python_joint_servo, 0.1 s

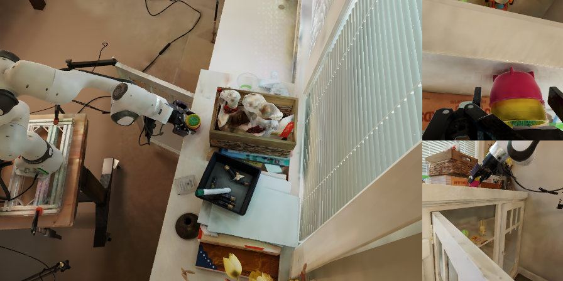R joints 2 7 -2 -123 -3 175 3, 724 3 26, 70 1 -71, -1 100 0, 79. Camera 759 -647 1150, 2 45 -89, 100 -4 1
arm.servo_j([0.034, 0.124, -0.038, -2.139, -0.059, 3.061, 0.058])
arm.gripper.move(0.079)

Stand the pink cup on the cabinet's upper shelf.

arm.servo_j([0.035, 0.116, -0.041, -2.147, -0.066, 3.062, 0.065])
arm.gripper.move(0.080)
